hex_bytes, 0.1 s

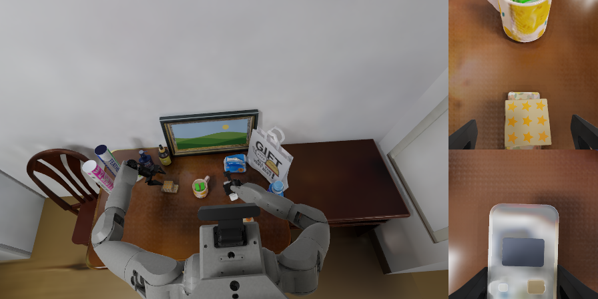R 14 1430 652, -16 91 38, 92 0 40, 51. L -401 1328 670, 75 66 -7, -9 0 -100, 73. Camera 1476, -1 83 55, 100 2 0

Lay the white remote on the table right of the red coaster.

7E87F283D7FC80383597F8008008008008008002AC
